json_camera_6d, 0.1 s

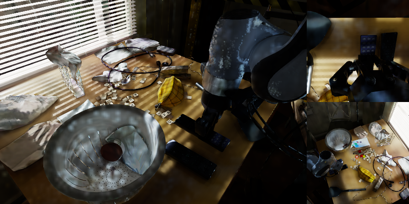R 160 93 617, -3 77 63, -66 46 -60, 44. Camera 529, 1 -76 -65
{"arm": {"position": [0.160, 0.093, 0.617], "rotation": [0.753, 0.433, -0.495, -0.657, 0.460, -0.597], "gripper": 0.044}}

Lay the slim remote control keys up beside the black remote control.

{"arm": {"position": [0.154, 0.104, 0.629], "rotation": [0.752, 0.442, -0.490, -0.658, 0.456, -0.599], "gripper": 0.004}}
